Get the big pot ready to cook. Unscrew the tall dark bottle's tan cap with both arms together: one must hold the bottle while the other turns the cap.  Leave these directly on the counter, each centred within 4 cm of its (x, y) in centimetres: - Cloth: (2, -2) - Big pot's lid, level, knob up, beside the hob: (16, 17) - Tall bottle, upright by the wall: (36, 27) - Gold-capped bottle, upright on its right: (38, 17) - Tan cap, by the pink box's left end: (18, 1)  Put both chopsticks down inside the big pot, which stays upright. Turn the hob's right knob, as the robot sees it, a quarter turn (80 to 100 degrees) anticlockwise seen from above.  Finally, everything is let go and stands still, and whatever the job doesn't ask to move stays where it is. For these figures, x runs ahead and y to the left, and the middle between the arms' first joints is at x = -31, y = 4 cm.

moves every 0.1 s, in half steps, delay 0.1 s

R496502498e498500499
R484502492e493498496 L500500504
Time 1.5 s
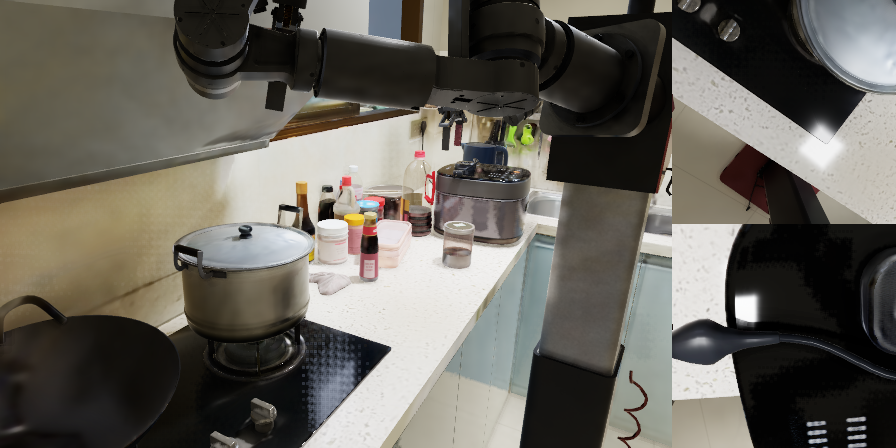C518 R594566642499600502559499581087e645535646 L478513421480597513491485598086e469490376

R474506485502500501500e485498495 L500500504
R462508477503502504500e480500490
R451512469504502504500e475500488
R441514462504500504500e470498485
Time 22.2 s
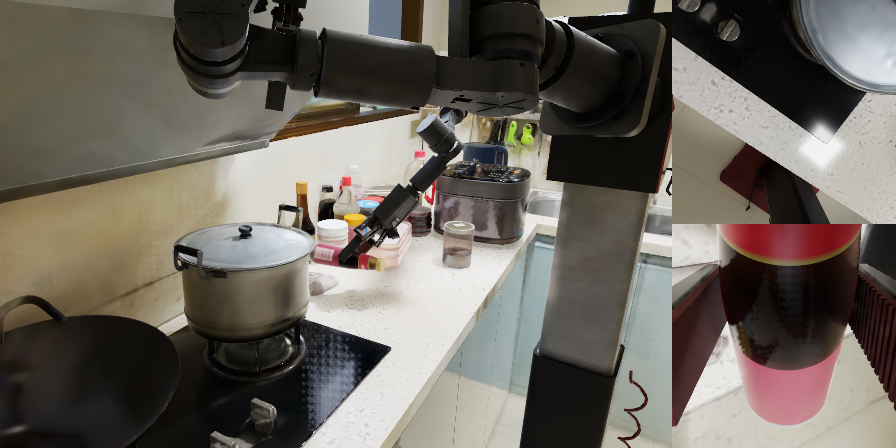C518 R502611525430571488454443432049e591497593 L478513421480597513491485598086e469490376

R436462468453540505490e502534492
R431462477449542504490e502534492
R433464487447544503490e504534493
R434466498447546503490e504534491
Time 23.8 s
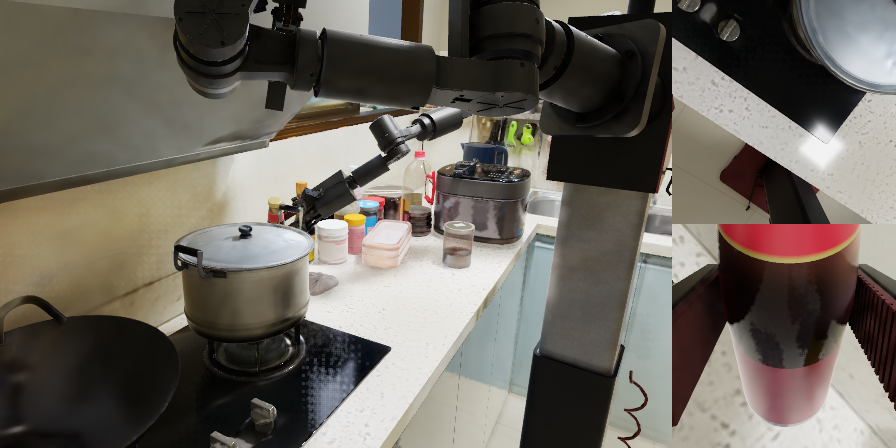C518 R459600546416555506487471595049e596522586 L478513421480597513491485598086e469490376

R494526548469530500490e506518492
R496526545473526500490e506516496
R498524539478524500490e505514494
R501522534479520501490e504512496
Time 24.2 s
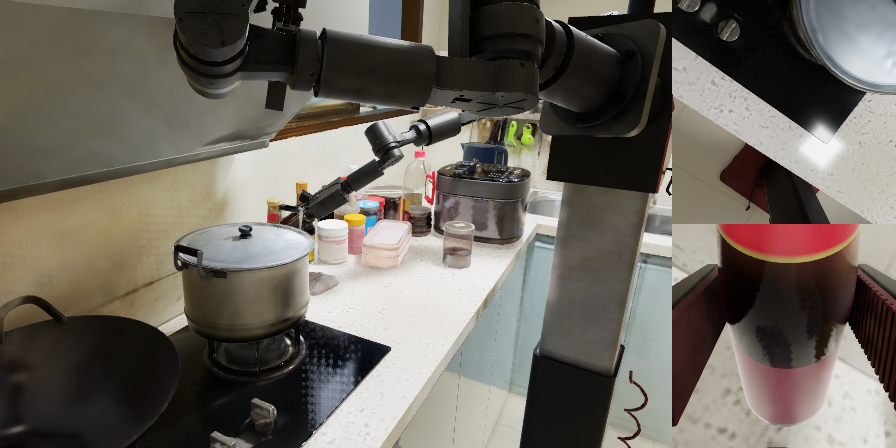C518 R458605556418556512508491599049e597525585 L478513421480597513491485598086e469490376

R502516523484516501490e504510497
R500512518489512499490e502506496
R500508509496506500490e501504498
Re502502501
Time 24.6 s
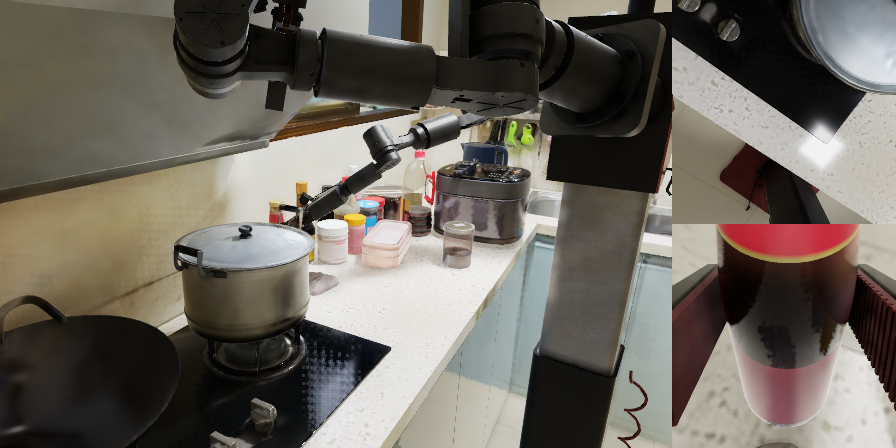C518 R458608560419557515517499598049e598526584 L478513421480597513491485598086e469490376

hold
hold
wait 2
R498512499
R497522496
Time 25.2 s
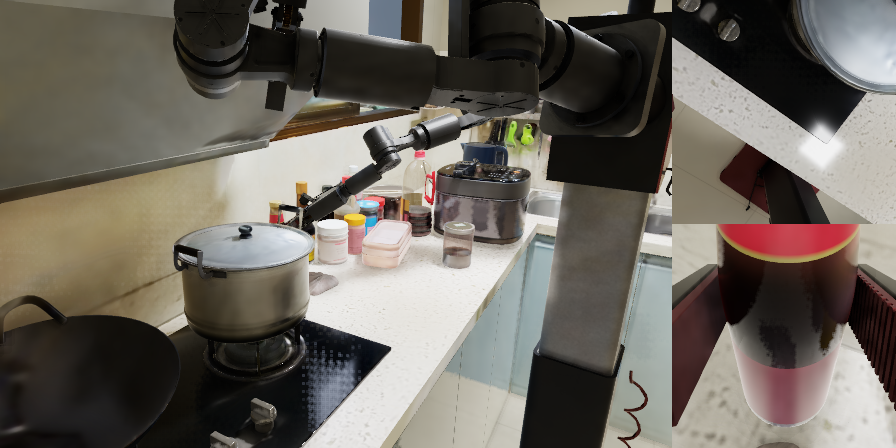C518 R458609559419557514517499599049e598527582 L478513421480597513491485598086e469490376

R497528496
R497528496
R499522497
R501516498
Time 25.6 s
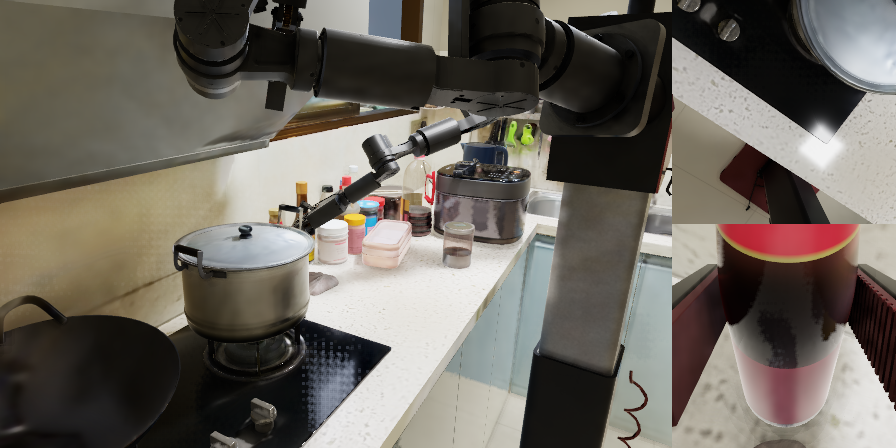C518 R458615559419557515517499599049e598527577 L478513421480597513491485598086e469490376

R501508498500500500514
R499502497500500500514
R500502500498500499514
R501500503498500499507
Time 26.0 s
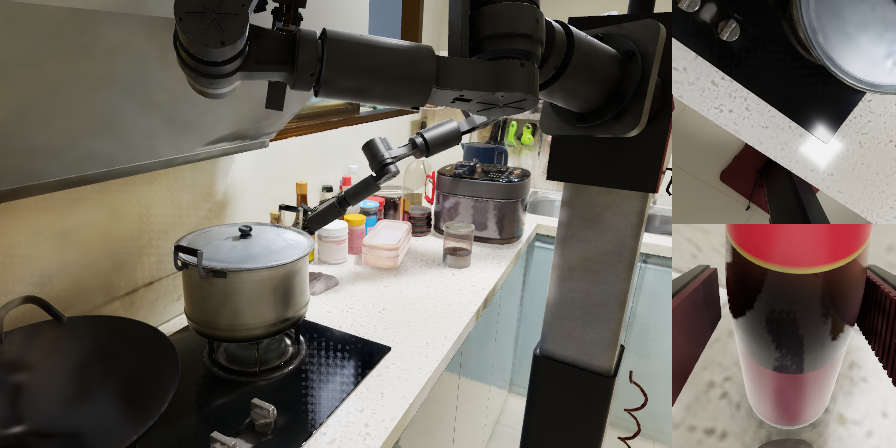C518 R457615558419557514517500599060e598527576 L478513421480597513491485598086e469490376

R501500498
hold
hold
R512500499500500500506
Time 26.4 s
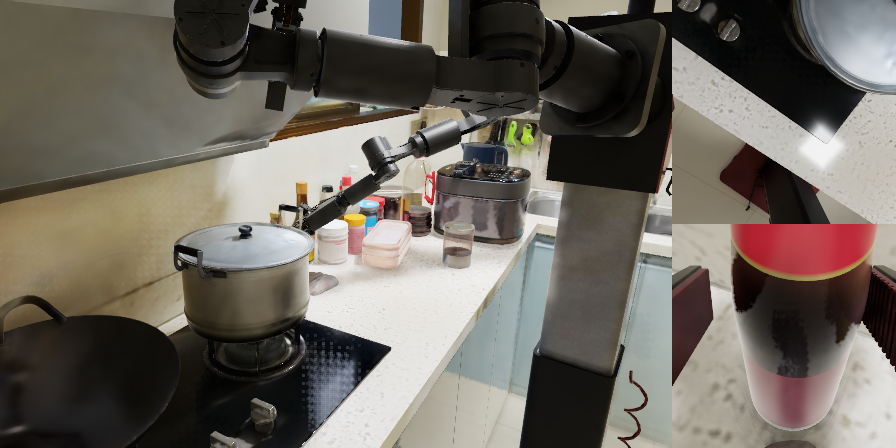C518 R457615558419557513517501599061e598528577 L478513421480597513491485598086e469490376

R521496497500500500506
R523494494502498501505
R522498500
R519498498
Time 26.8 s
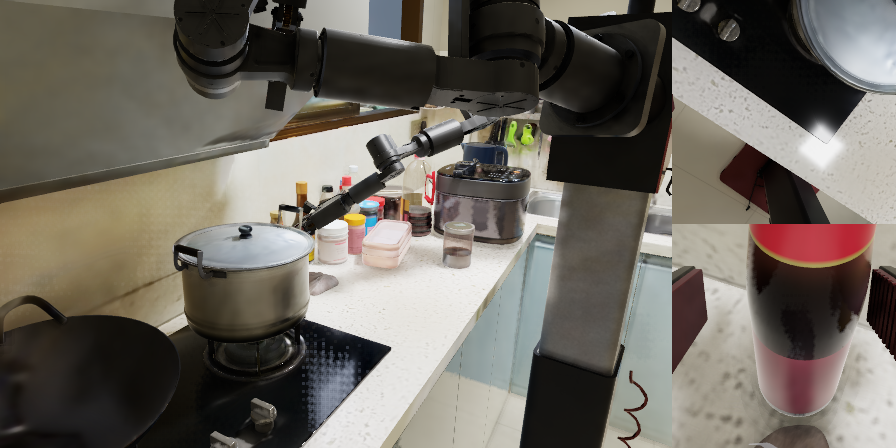C518 R461613556418556513516501599065e599529583 L478513421480597513491485598086e469490376

R516498499
R513498500499500497511
R513496500498502495511
R514496498498502495509
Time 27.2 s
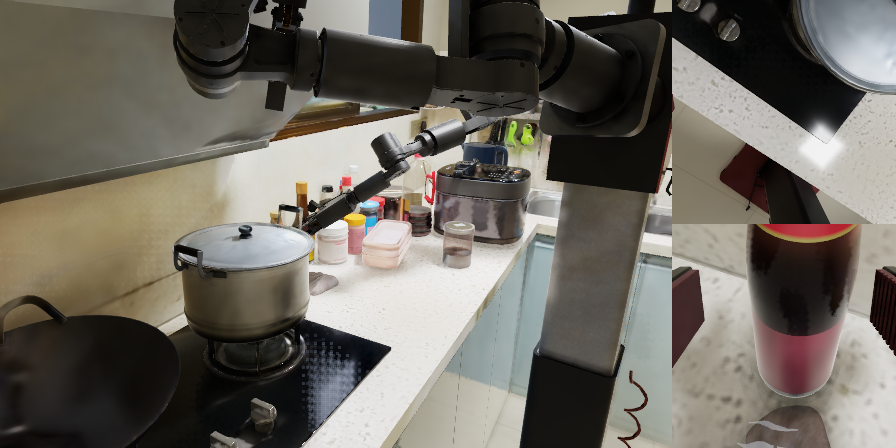C518 R464613556419558513517501599073e600530587 L478513421480597513491485598086e469490376

R511496496498500495500
R510496498
R509496500499502497500
R507498499500500496500
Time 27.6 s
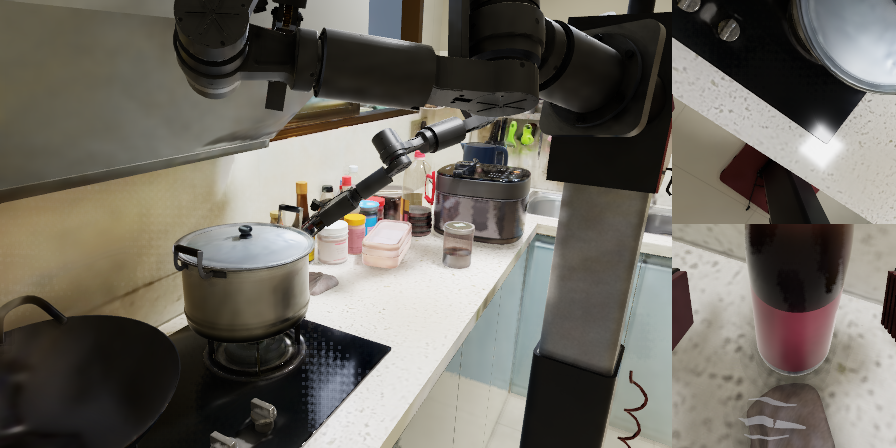C518 R467612556421560513517501598075e600530589 L478513421480597513491485598086e469490376

R507498499
R507498499499502497500
R507498499
R505498498499500497500
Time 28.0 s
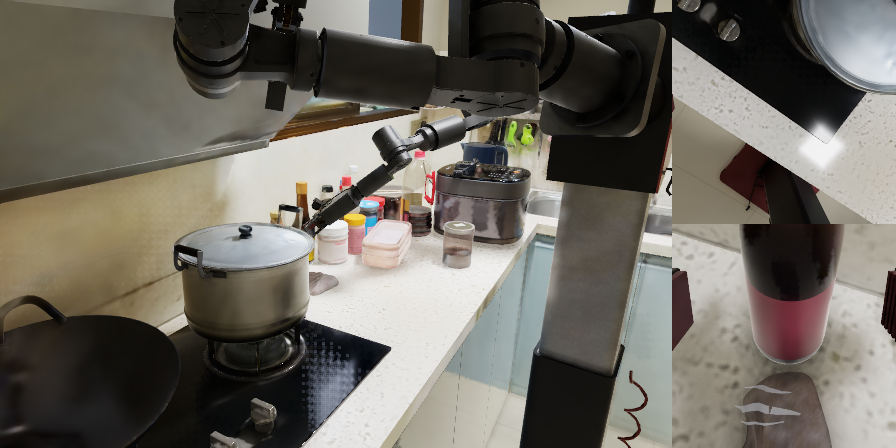C518 R468612556423562514518500598075e600529590 L478513421480597513491485598086e469490376

R504498497
R503498499
R504498500499500497500
R504498500
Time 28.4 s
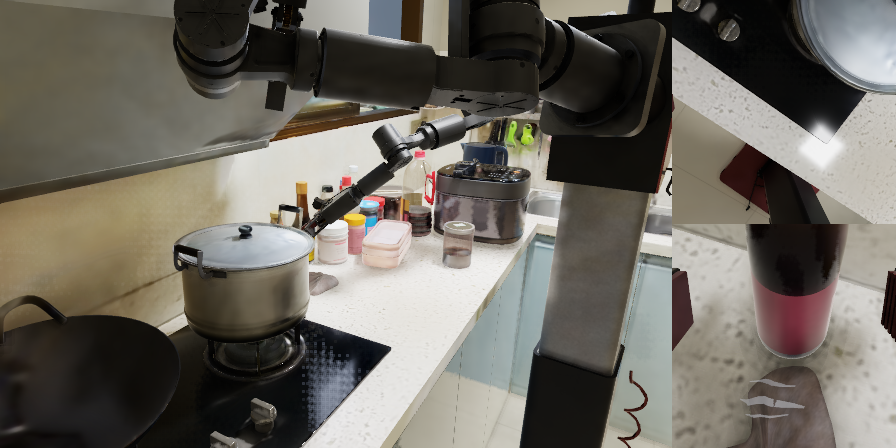C518 R469612555424563513518501598075e600529590 L478513421480597513491485598086e469490376

R505498498
R505498498499500497500
R504498500
R504498500
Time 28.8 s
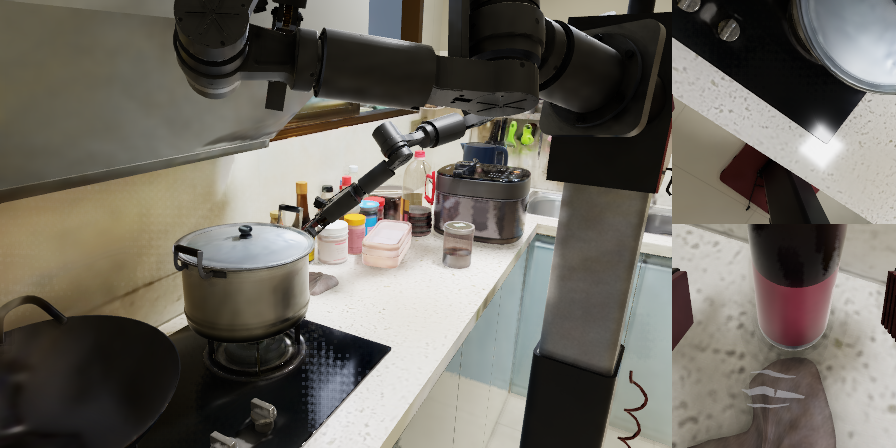C518 R470611555425564513518501598075e599528591 L478513421480597513491485598086e469490376

R505498498499502497500
R504498500
hold
hold
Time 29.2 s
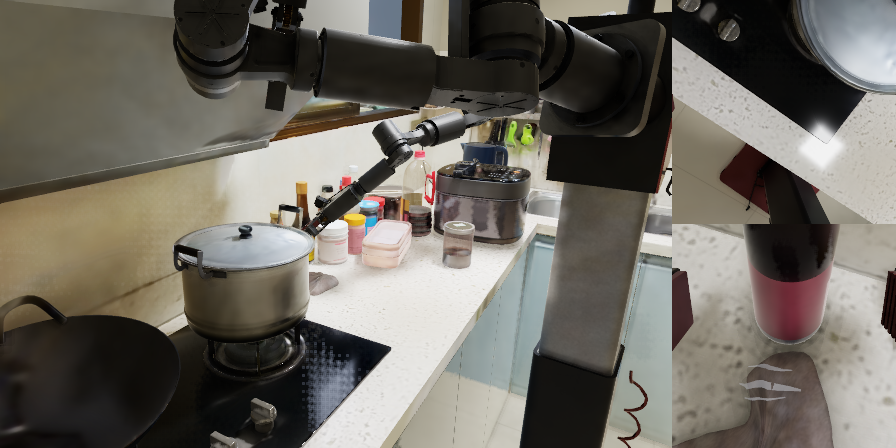C518 R471611555426565514519501598075e599528591 L478513421480597513491485598086e469490376

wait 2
R515512501500502491500e503506495
R553538502495510473500e507522486
R585554500489514459500e512534479
R576546491488510465500e513530484
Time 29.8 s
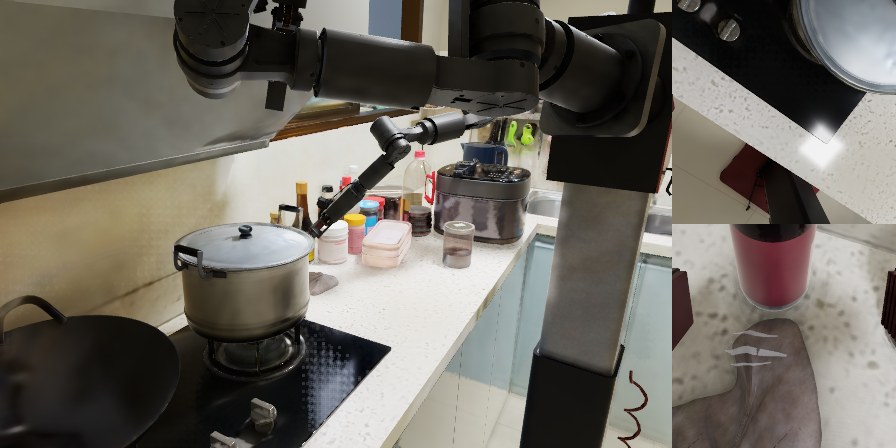C518 R480617557438577516523498597075e600530589 L478513421480597513491485598086e469490376

R535520493492506485500e505514494
R508504497
hold
hold
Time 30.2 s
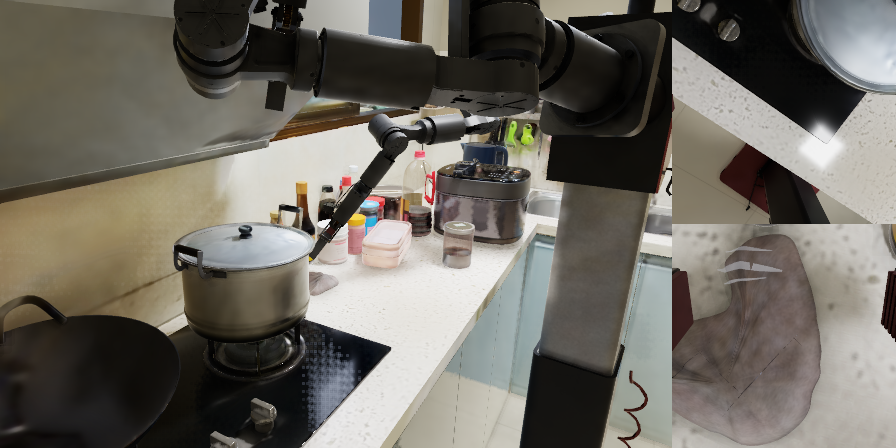C518 R485619555444582514525500597075e601533587 L478513421480597513491485598086e469490376

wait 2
R494512499
R489522499
R487524498
R485524499
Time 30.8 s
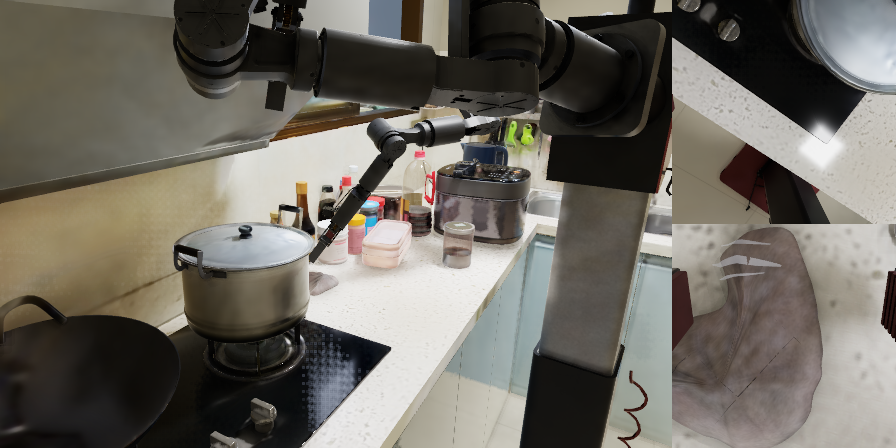C518 R484624556445582514525500597075e601533585 L478513421480597513491485598086e469490376

R485524499
R487522498
R487522498500498500500
R487522500
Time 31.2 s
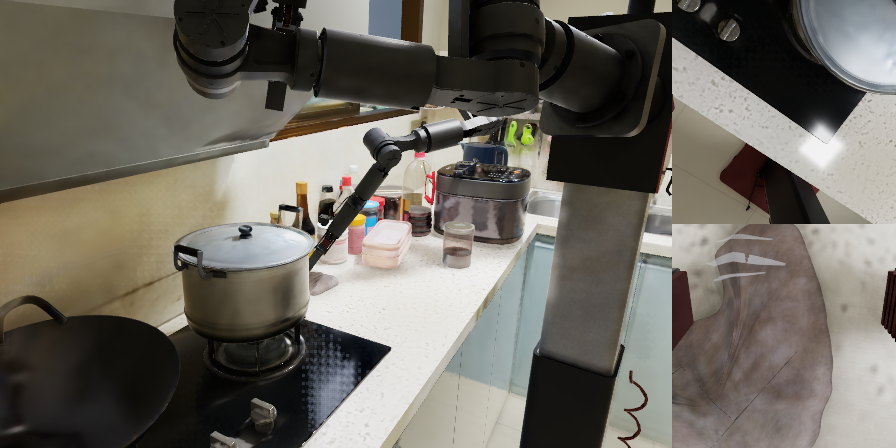C518 R481629556445582514524500597075e600532579 L478513421480597513491485598086e469490376

R487524500
R486524497
R486524497
R487522498
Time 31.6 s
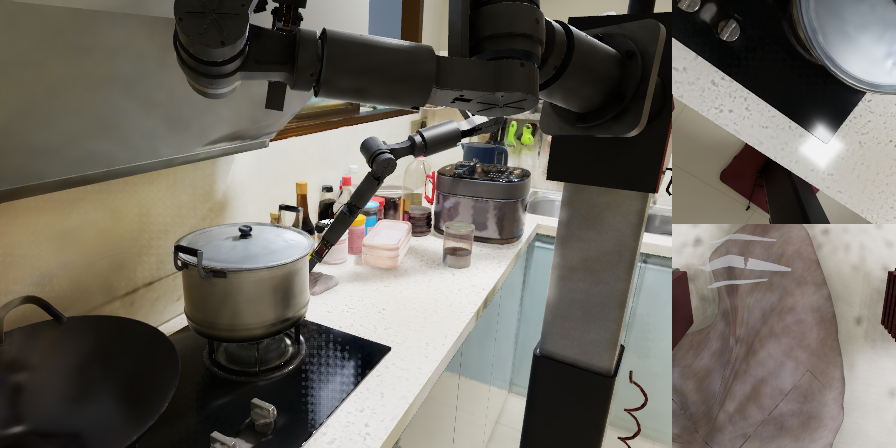C518 R478634556445582514524500597075e598529572 L478513421480597513491485598086e469490376

R495510497500500500460
R498500495497500501460e500500500
R501500498500500500461e502506510
R503502504501500498480
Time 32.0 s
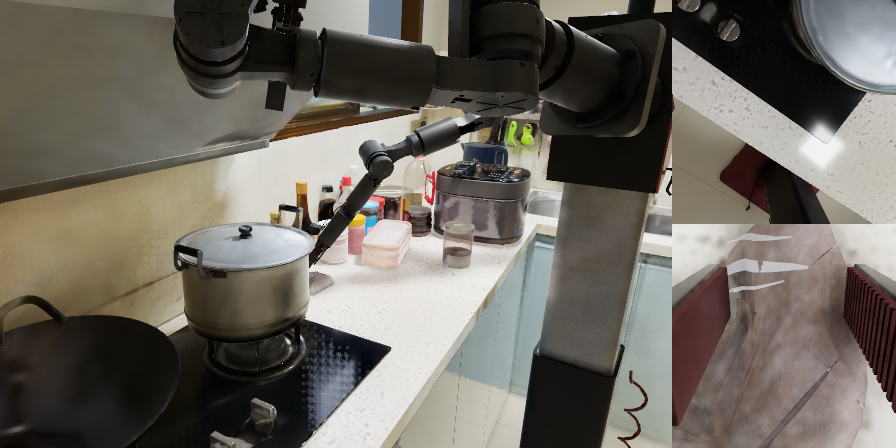C518 R475633555443581514523500597032e597525567 L478513421480597513491485598086e469490376

R504504500
R504504500
R504504502
R504504502
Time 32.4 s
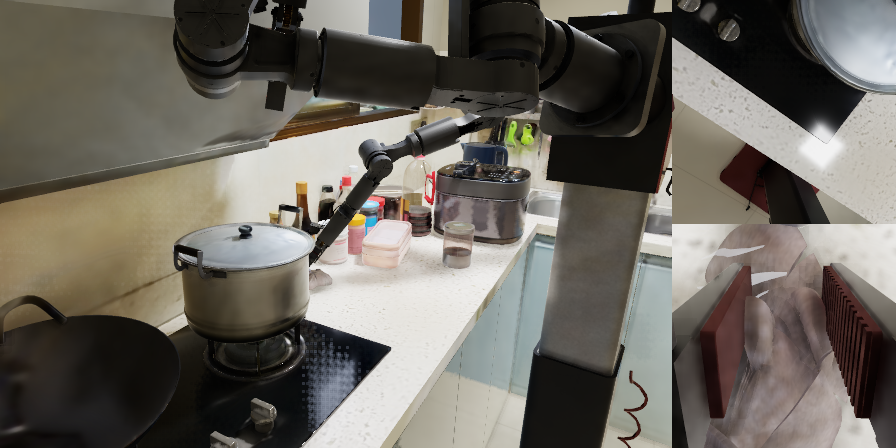C518 R475633555443581513523501597029e597527569 L478513421480597513491485598086e469490376

R515504501500498500500
R528504503501496498500
R531506500501492498500
R531506504501494498500
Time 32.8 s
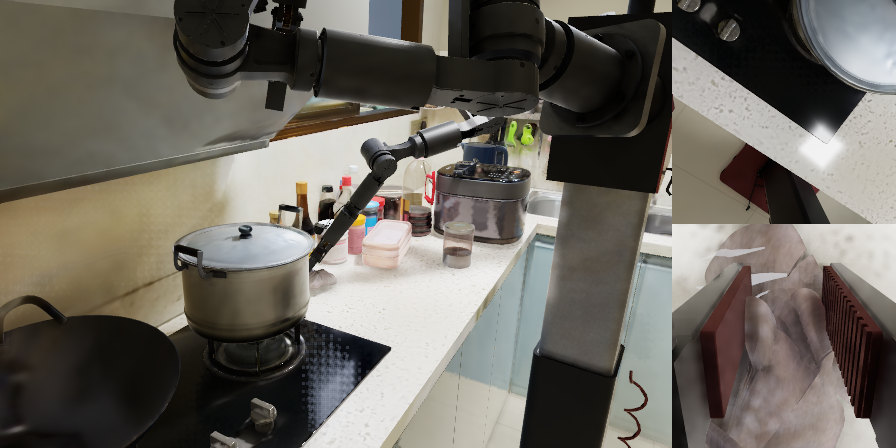C518 R479633553443581511520501598029e600532576 L478513421480597513491485598086e469490376

R532504507501494498500
R531504504499494497500
R530504504499496497500e509506540
R530504504501496498500e509504536
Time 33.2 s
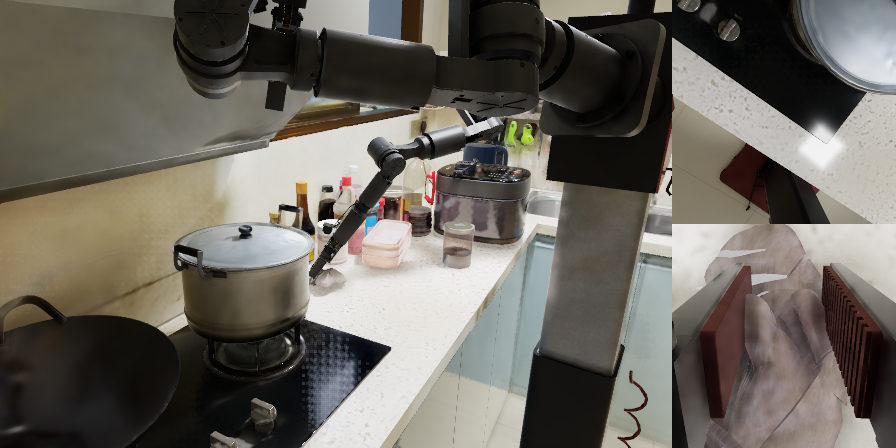C518 R485633554444582508517501599029e603537586 L478513421480597513491485598086e469490376

R530504504502494496500
R530502502501494498500
R532502503501494498500
R532502503501494498500
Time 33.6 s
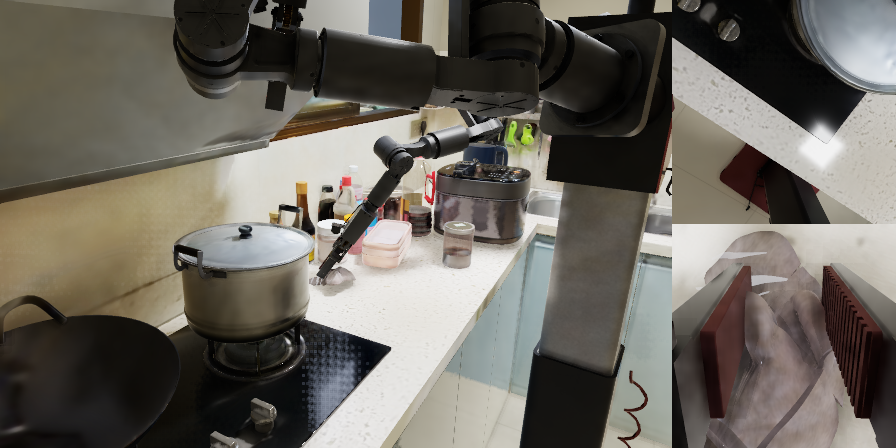C518 R491633554444583507512500599029e606538593 L478513421480597513491485598086e469490376

R530502504499494497500
R528502503
R528502503501496498500
R529502501501494498500
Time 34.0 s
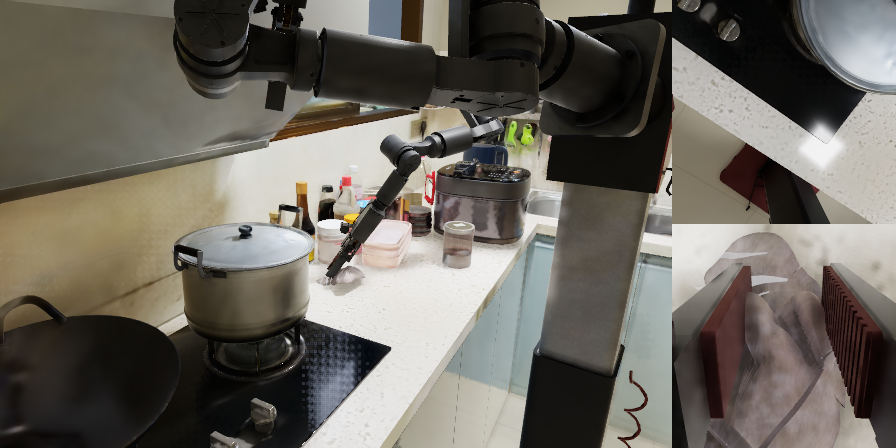C518 R497633554445584504508500600029e608539599 L478513421480597513491485598086e469490376

R530502502501494498500
R530502502501494498500
R529502501501494498500
R530502502499496497500
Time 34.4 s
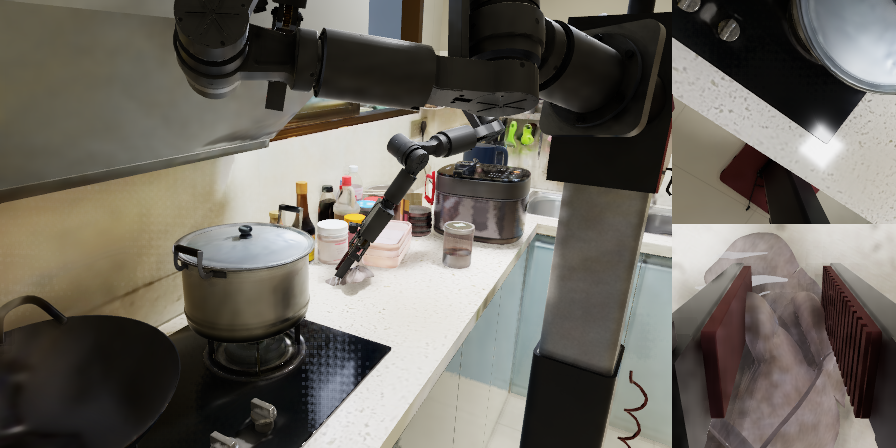C518 R503633554446584502504500600029e611540604 L478513421480597513491485598086e469490376

R529502501499496497500
R529502501501494498500
R530502502501494498500
R530502502501494498500
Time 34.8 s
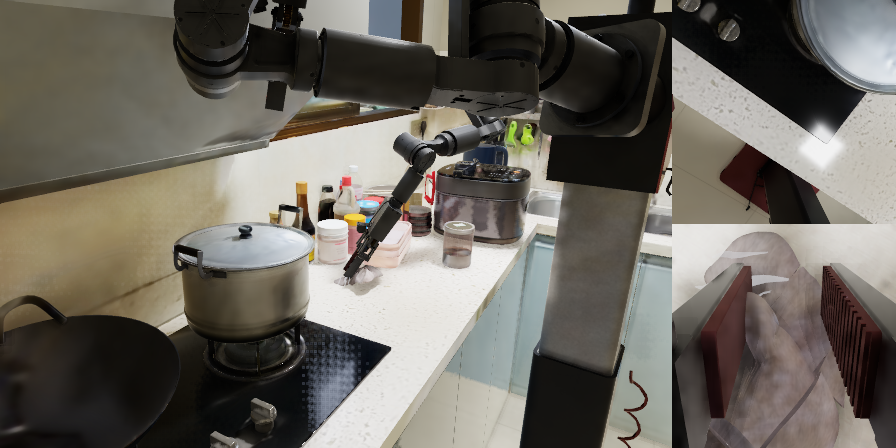C518 R509633554447585500500500600029e613540609 L478513421480597513491485598086e469490376

R530502502499494497500
R530502502
R530502504500496500500
R529502501501494498500
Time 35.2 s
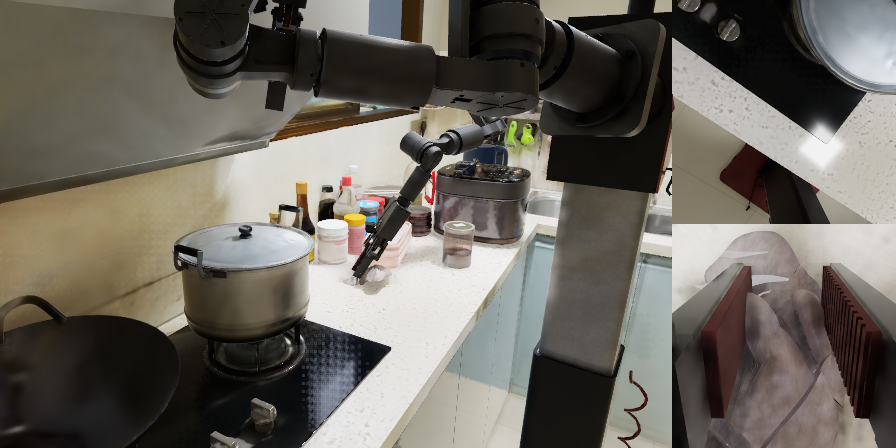C518 R515633554448585498496500600029e616540613 L478513421480597513491485598086e469490376

R530502502501494498500
R530502502501494498500
R530502502499494497500
R530502502499494497500
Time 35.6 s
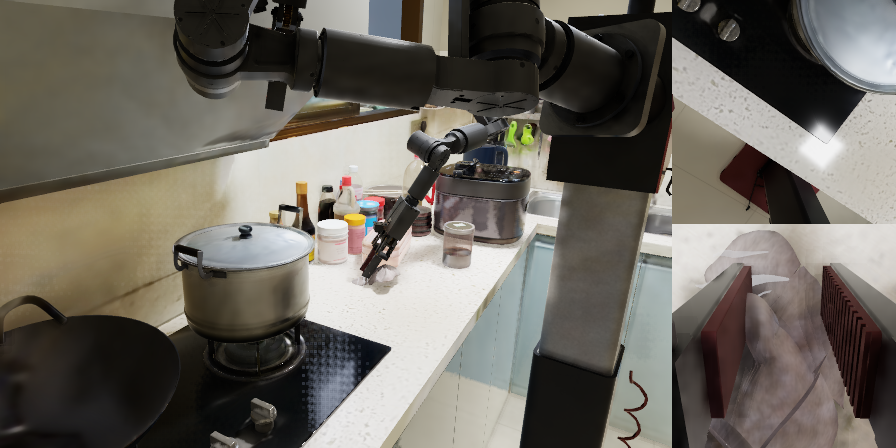C518 R520633553449586496492500600029e619540617 L478513421480597513491485598086e469490376

R530502502
R530502502501494498500
R529502501501494498500
R529502501501496498500
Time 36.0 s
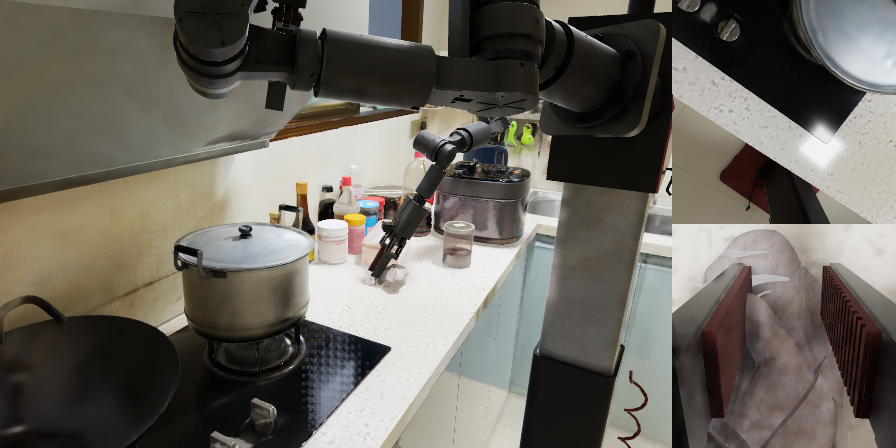C518 R526634553450586494488500599029e621539621 L478513421480597513491485598086e469490376

R530502502501494498500
R530500502501494498500
R530502502499494497500
R530502502499494497500
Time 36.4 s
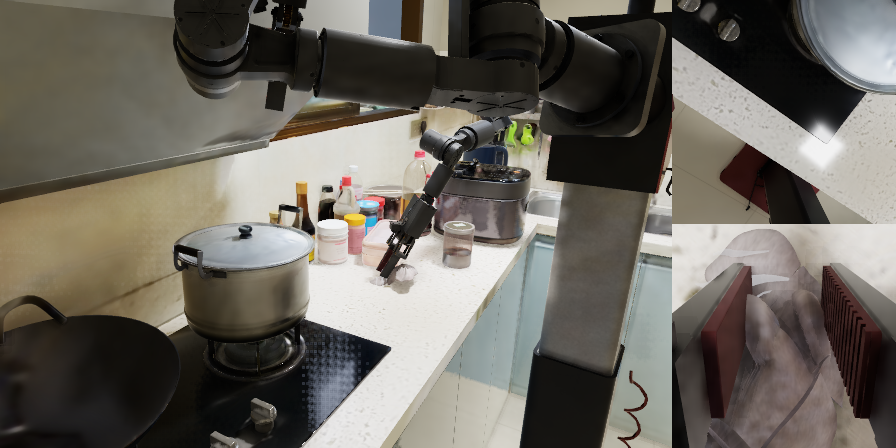C518 R532634553451587492483500599029e623538624 L478513421480597513491485598086e469490376

R530502502501496498500
R529502501501494498500
R529502501501494498500
R530502502501496498500
